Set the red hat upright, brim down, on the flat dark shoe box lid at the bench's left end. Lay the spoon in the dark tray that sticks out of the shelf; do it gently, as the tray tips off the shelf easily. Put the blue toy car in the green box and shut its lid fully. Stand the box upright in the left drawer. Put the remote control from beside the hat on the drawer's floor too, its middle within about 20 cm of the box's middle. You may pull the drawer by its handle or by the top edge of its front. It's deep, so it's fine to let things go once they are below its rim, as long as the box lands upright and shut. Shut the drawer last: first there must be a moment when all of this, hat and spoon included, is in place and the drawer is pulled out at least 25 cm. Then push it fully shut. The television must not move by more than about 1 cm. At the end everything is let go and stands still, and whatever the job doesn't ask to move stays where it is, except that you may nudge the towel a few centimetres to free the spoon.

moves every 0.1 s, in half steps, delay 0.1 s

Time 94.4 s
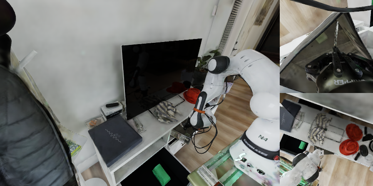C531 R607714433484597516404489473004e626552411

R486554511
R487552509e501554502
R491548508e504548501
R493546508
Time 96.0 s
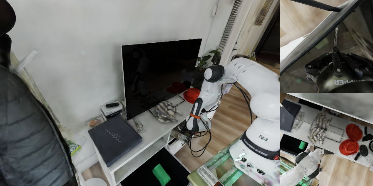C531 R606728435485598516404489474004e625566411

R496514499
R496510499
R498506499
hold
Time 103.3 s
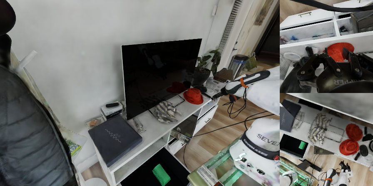C531 R687660487477586545410500455051e700535370

R579512592517498511500
R576516594517498511500
R574518595516498511500
R564526601513498512500
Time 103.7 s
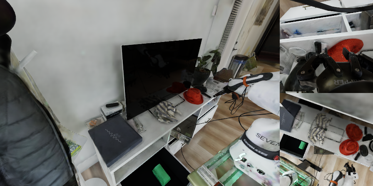C531 R697659498473583550412501452051e704547368

R553534602513500512500
R536538582510502509500
R519548575508504509500
R505552566504504507500
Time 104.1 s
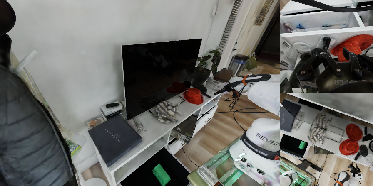C531 R704659509470579554414502449051e704559371

R503550561502504507500
R502546555502504507500
R506538542501504504500e466540544
R507536531501504504500e468530538
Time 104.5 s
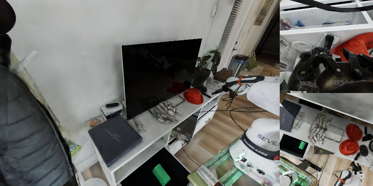C531 R703662516468577555414501449051e701566376

R507536525
R506538521
R504540520
R503542518496504501500
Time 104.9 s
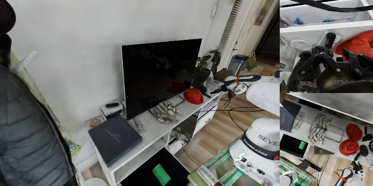C531 R702663520467576556414501449051e698567379

R503542518496504501500
R506540514496504501500
R508536509496504501500e475514526
R511534505498504501500e481510521
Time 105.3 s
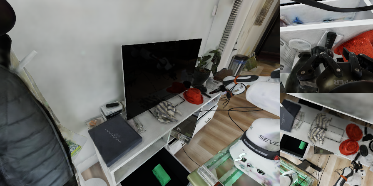C531 R700665522467576556414501449051e696569381

R512530502
R515524500496504499500
R515522500496506499500
R510518501496504499500
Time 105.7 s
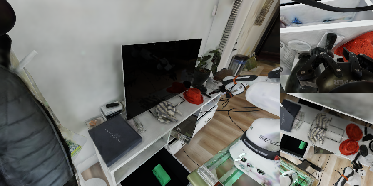C531 R701667522467576556414500449051e695570383

R506512502
R501506502
hold
hold
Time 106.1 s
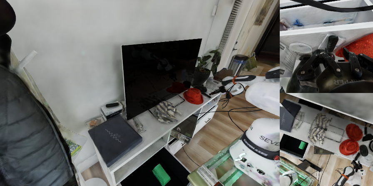C531 R702669522468577556413500450051e694570384

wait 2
R492520514500504500500
R488534528500506500500
R486538533500508500500
R484542539502508501500
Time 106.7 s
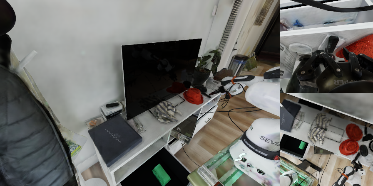C531 R701670523468577555413500450051e692571386

R487542538502508501500
R494538534502508501500e448542535
R498536527501508502500e451536531
R503524520
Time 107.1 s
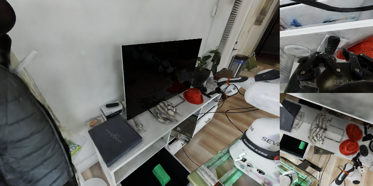C531 R698675528469577556412499453051e686576390

R503520518
R502520513
R502526509
R500530508
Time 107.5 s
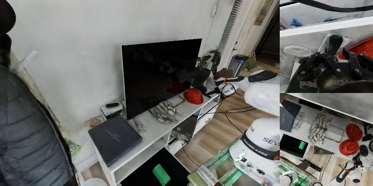C531 R698677531471577557411500455051e682579393

R498530508
R498526506e466526515
R499520504e474518511
R500516500
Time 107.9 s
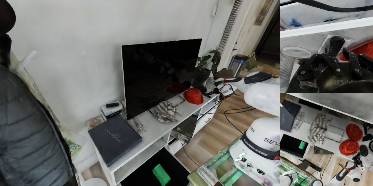C531 R697679532471576557411500455051e679581395

R501510498
R502510494498498499460
R502512492498498499460
R502512494498498499460
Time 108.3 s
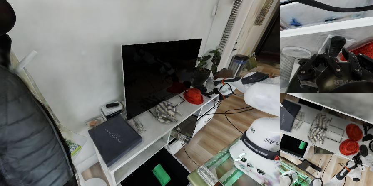C531 R697679533471576557411500455044e677582396

R499508496500498500460
R499508498500498500462
R499508498500500500462
R499508498500500500462
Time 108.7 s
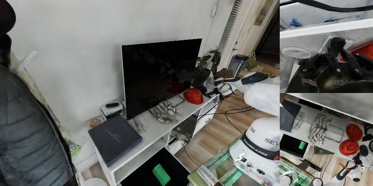C531 R698680532471577557411500454037e677582396

R499508498
R499508498
R499508498
R499508498
R499508498
R499508498
R499508498
R499508498
R499508498
R499508498
R499508498
R499508498
R499508498
R499508498
R499508498
R499508498
R499508498
R503482490
R509456484
R511430472
R511404462498500499490
R497398441492500498490
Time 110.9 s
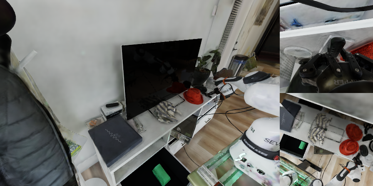C531 R699677532471576558411501454037e679579395

R479402418486502498490
R464418404482504497490
R450446387479504494490
R442466378477506493490
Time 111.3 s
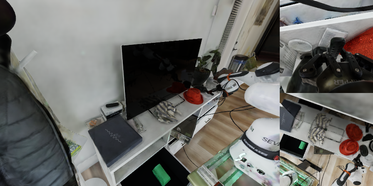C531 R698667527472578556411500455037e687564391

R440478373478506491490
R440480373478508491490
R442478374478508489490
R445476377478508489490
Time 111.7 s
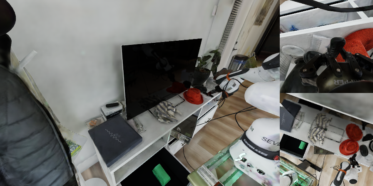C531 R689667514474583549410498456037e688550389

R444474379478508489490
R444472381480508490490
R445472383481510488490
R445472385481510488490e435382495
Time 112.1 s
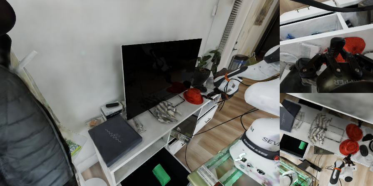C531 R681668501478588541410497457037e685538389

R445472385481510488490
R446470388483510489490
R446470388483512489490
R448472386483512489490
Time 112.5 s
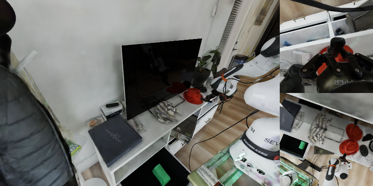C531 R672669489482593533409497459037e677528391

R448472386483512489490
R448472388484512489490
R445470390484510489490
R447470392484510489490
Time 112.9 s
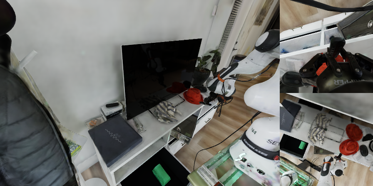C531 R664670476487596525408497461037e667521392

R446472394486510490490
R444472395488510490490
R444472395490510493490
R442474395490508493490
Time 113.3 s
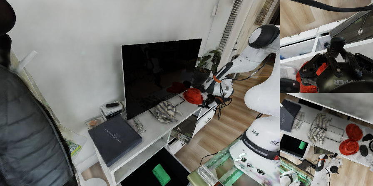C531 R655671464491598517407498463037e657515393

R441474397492508493490
R442474401492508493490
R439474403493506494490
R437474404495506494490
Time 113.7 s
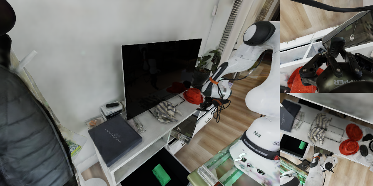C531 R646672452494599511407498463037e648511393

R438474406495506494490
R438474406497504495490
R436476408497504495490
R437476410499504496490
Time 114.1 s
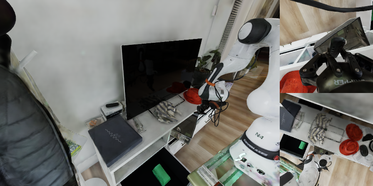C531 R635672442495600507407498463037e639508392

R435476412499502496490
R434476413
R435476416501500496490
R435476416
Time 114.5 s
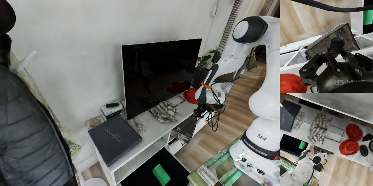C531 R624673432497600505408499461037e630507391

R437476417502500499490
R439478419502500499490
R437478418
R432478419502500499490
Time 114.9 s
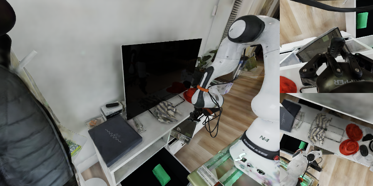C531 R613673422498600504409500458037e621506389

R430478419
R430478421502500501490
R432478421502500501490
R434478422502500501490
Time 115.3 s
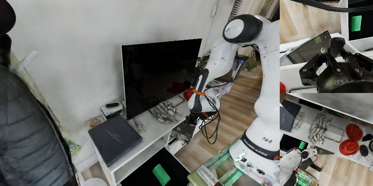C531 R601674412498600504411500455037e612506386

R436480422502500501490
R436480422502500501490
R438482423502500501490
R438482423502500499490
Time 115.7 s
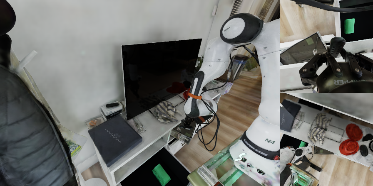C531 R590674403498600503412500452037e603506382

R439484425502500499490e446486444
R439486425502500499490
R438486427502500501490
R442488430502500501490
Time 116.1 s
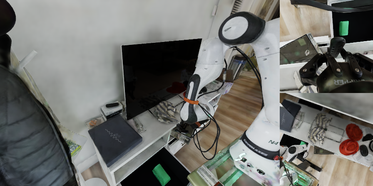C531 R578674393499600502414500449037e593506375

R439490432500500500490
R437492433500500500490
R435494432500500500490
R437494433498500499490
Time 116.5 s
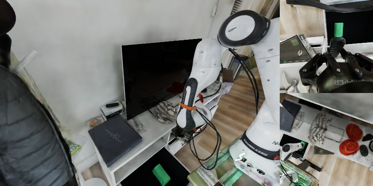C531 R567674383499600503416500446037e586506367

R438496434498500499490
R441498439499500498490
R443500441
R441502440501500498490
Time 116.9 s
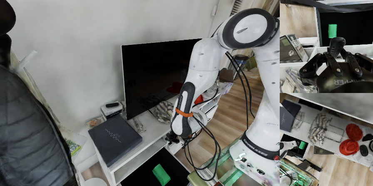C531 R556674373499600501418500443037e579507357

R441502440
R442508443499500498490
R443512445
R445522448499502498490
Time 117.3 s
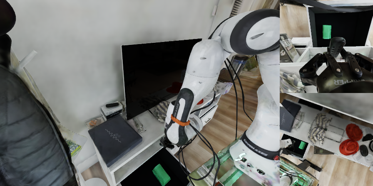C531 R544675363499600501420499441037e574508345

R446530450501502498490
R451544454501502498490
R454558459501502496490
R462572466
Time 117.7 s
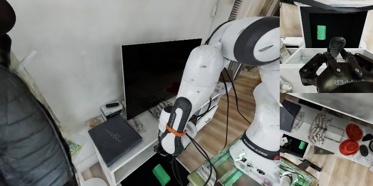C531 R534679354499600500421499438037e568512337

R468582474501504496490e452576494
R478592483e452584508
R484598489
R490600497
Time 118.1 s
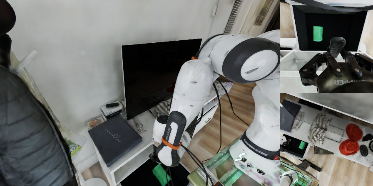C531 R528690349501600500422501437037e562522333

R492602498
R494604498
R494604498499506504490
R494604500499506504490
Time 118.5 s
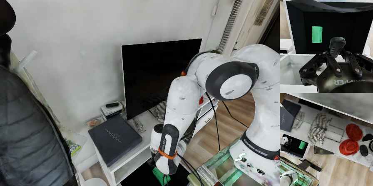C531 R527704348502600501422502437037e556536334

R494602500499506504490
R494602498499506504490
R493602496498506506490
R491602495498506506490
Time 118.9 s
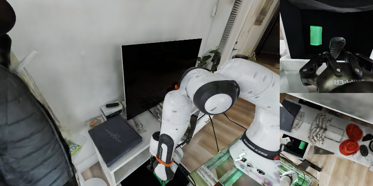C531 R527719349502600501423503436037e553551336

R491602495498508506490
R490602497498508506490
R490602497498508506490
R490602497498508506490
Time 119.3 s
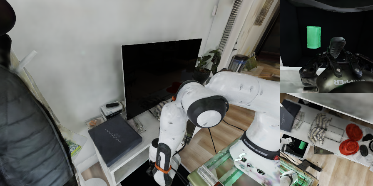C531 R527734348502600501423502436037e552565336

R490598499499508504490
R490574499499506504490
R492564500499506504490
R492556500498506501490
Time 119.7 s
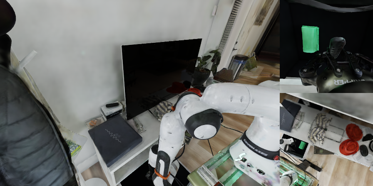C531 R527747348501600501423501437037e554578336

R494550500498506501490
R495544503498506499490
R497530503500506500490
R498526501500506500490
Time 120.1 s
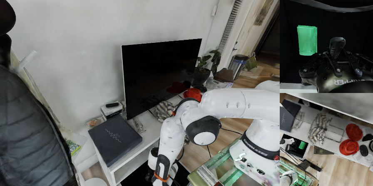C531 R526754348500600500423500437037e556586336

R498522499500506500490
R501520498500506500490
R502520499500506500490
R502520501501506498490
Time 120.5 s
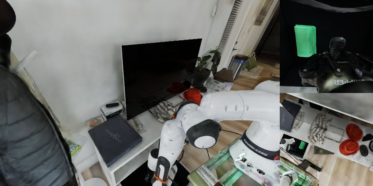C531 R525757348500600500423500437037e557590335

R502520501501506498490
R502514501
R502508501
R504502501
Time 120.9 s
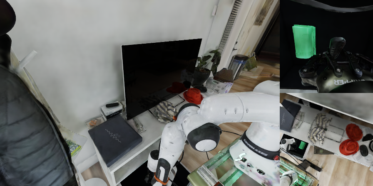C531 R525760348500600500422500437037e558593334

hold
R504498501
R504498501
R504496499
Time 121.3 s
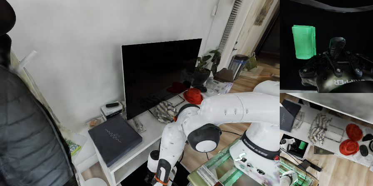C531 R525761348500600501421500438037e559593334

R502496499
R502496499
R504496499
R504496499
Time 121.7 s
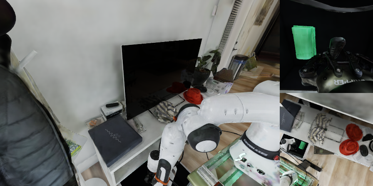C531 R525761348500600501421500439037e559593334

R504496499
R502496499
R500496500
R500496500
R500496500498500499522
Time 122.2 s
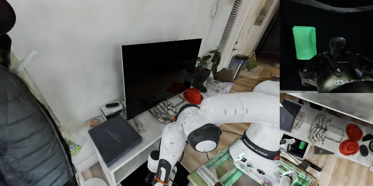C531 R525761348500600501421501439037e559593334

R500496500498500499522
R498496499498500499522
R500496500498500499517
R500498500498500499509
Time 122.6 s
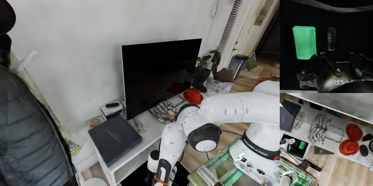C531 R525760348500600501421501439055e558593334

hold
hold
hold
hold
